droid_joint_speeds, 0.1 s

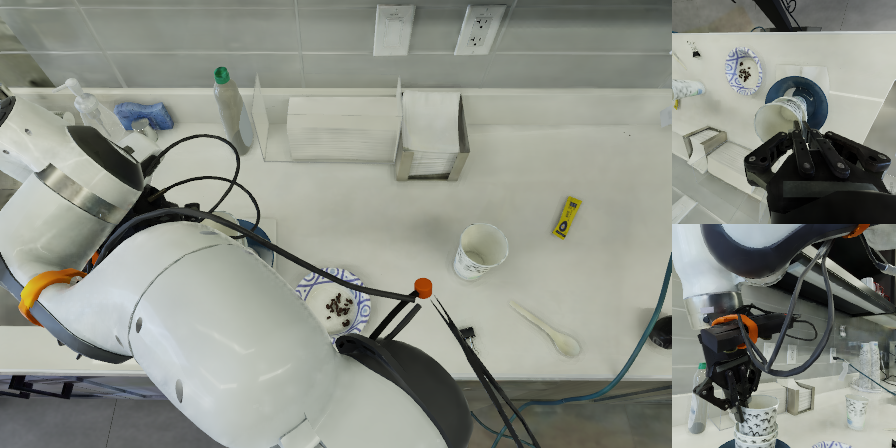R joints 24 27 23 -86 -27 98 45, 519 367 168, 4 -34 -94, -12 93 -34, 7. Camera 204 112 852, 45 1 -89, 2 -100 -1

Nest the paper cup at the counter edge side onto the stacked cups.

[0.03, 0.01, -0.01, 0.02, -0.04, -0.03, 0.02, 0.91]
